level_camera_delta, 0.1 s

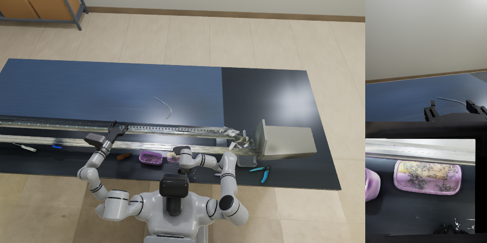R 19 1309 327, 0 100 0, 100 0 4, 10. L -345 1056 540, 28 27 92, 96 -2 -29, 66. Camera 1325, 0 88 47, 100 0 0

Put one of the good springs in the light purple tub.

R499507500500500500500
